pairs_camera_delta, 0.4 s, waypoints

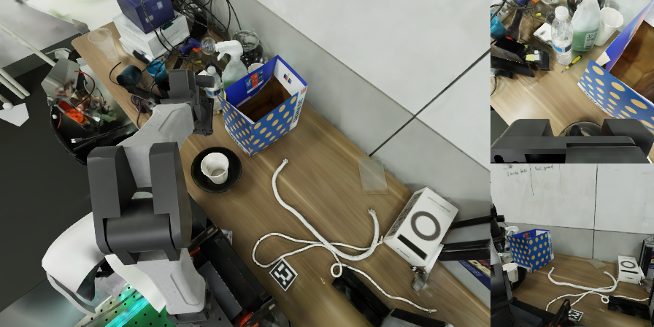R -123 -101 702, 10 -18 98, 99 9 -9, 20. Camera 784, 0 -41 -91

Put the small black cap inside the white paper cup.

position x=+23 y=+71 z=-50 rotation rx=-14.8 ry=-9.5 rz=-16.7 grip=-6
